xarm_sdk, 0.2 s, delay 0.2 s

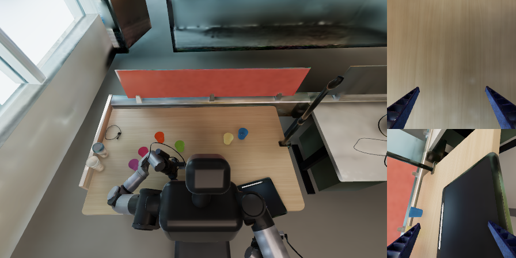R 17 -415 87, 79 -51 -34, -49 -21 -85, 103. L 263 130 117, 2 -47 -89, -100 -3 0, 103. Camera -138 10 1294, 55 2 -84, -1 -100 -3
right.set_servo_cartesian([16.8, -415.0, 87.1, -111.7, -24.6, -113.3])
right.set_gripper_position(847)
left.set_servo_cartesian([262.9, 129.8, 116.9, -179.9, -27.7, -88.4])
left.set_gripper_position(850)

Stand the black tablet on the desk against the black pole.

right.set_servo_cartesian([-5.7, -415.3, 84.2, -111.8, -24.0, -118.1])
right.set_gripper_position(850)
left.set_servo_cartesian([262.8, 129.7, 117.0, -179.9, -27.7, -88.4])
